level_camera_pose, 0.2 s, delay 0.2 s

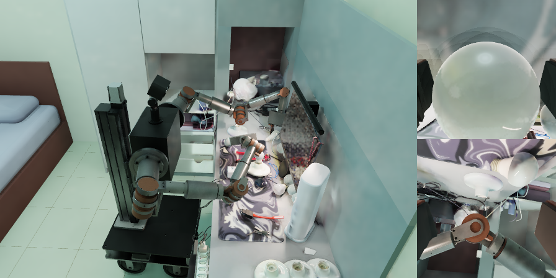R 190 1014 1489, 1 52 85, -99 14 -7, 72. L 450 1123 1699, -13 94 -32, 70 -14 -70, 70. Base. Camera 1157, 0 56 83, 100 0 0
R547753622501552585401514493072 L612781675487594468570486430070 B500500500

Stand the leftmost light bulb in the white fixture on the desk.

L612781675487594468570486430052
